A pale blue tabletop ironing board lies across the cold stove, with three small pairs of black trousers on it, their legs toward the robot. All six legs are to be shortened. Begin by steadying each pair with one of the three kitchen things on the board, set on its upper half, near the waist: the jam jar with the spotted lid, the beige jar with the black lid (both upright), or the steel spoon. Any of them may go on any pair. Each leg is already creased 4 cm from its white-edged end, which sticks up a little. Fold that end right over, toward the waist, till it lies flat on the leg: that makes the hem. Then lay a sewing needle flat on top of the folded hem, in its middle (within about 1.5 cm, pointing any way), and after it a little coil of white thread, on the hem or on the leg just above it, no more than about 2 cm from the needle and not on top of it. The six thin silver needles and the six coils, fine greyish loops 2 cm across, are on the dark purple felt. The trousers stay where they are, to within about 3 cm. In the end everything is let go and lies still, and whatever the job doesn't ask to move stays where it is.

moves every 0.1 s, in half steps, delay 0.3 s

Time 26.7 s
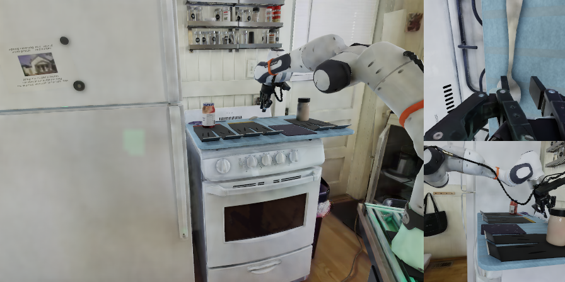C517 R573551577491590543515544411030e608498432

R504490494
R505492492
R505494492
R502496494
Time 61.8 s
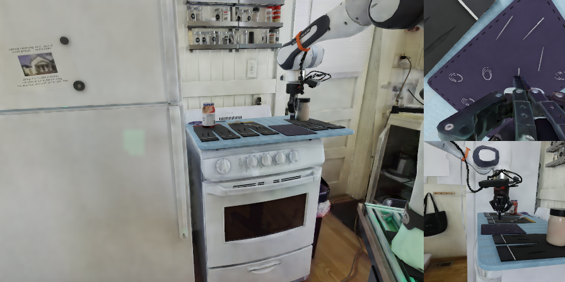C517 R594554509500600500448500415001e620462394

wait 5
R486498497500498500499
R472498494500494500499
R433498481500486500499
R400498469500478500499
R363498457500468500499
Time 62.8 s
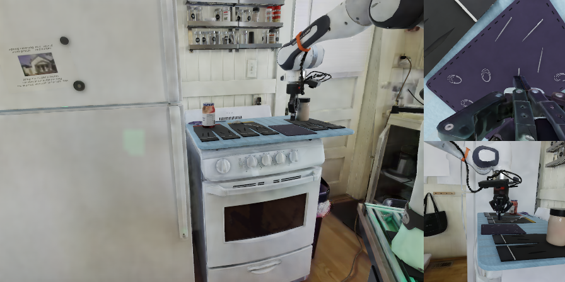C517 R594554508500600500448500415001e620462393

R337498449500462498499
R327496446500460498499
R325494450502458498499
R327494454500458498499
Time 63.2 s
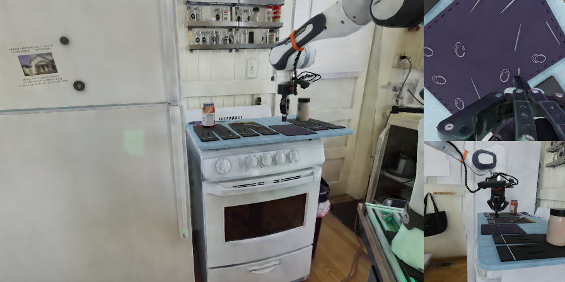C517 R576554502499600499459499409001e618462392

R328498458500458496499
R326504462498458496499
R322508464498456496499
R316512463496456496499
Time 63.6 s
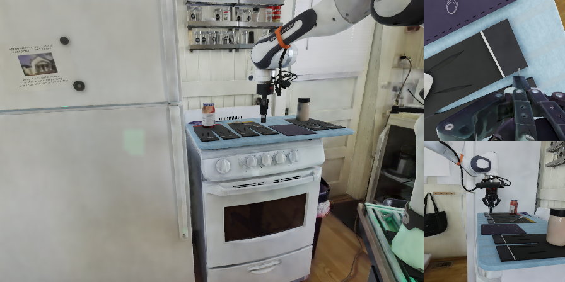C517 R553552492498600501476500403001e613463390

R312512461496456496499
R310514461496456498499
R310516463496456498499
R338540471494462498499
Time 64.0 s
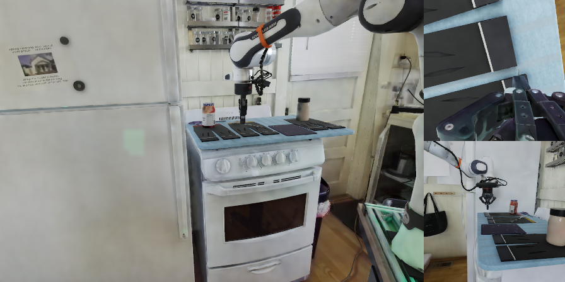C517 R525550482499600502499502400001e602467390

R365562481494470498499
R410576496494480498499
R445580506494486500499
R469568510492492499499
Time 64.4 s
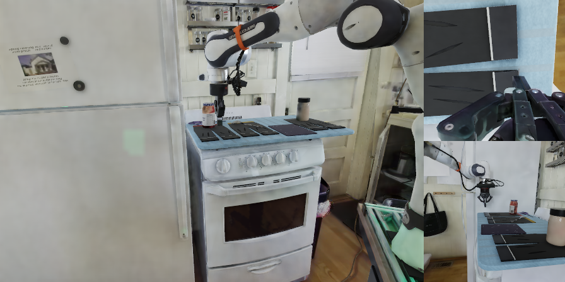C517 R501551475500600503517503402001e591475392

R477556512494494504499
R479538511494496504499
R479528511494496506499
R481524509494496506499
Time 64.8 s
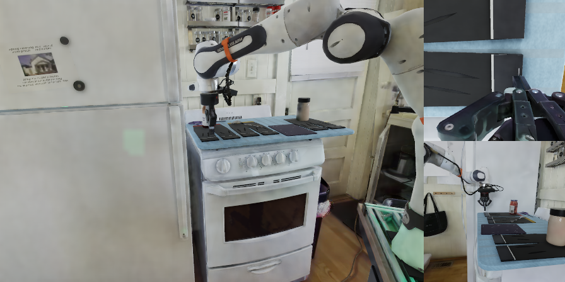C517 R497560474503600503521502402001e585480393

R481522509494496506499
R481522509494496506499
R479522507494496506499
R483522509496496504499
R485518507
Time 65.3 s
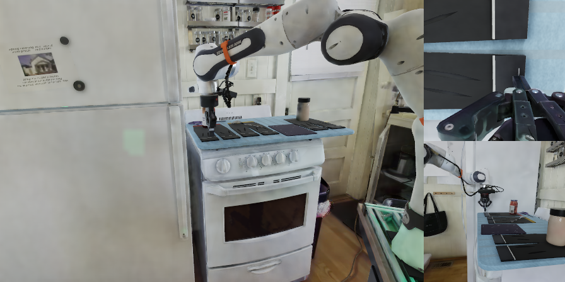C517 R497561474502600502521502402001e585481394

R490510505
R494502502
R498496498
R502496496
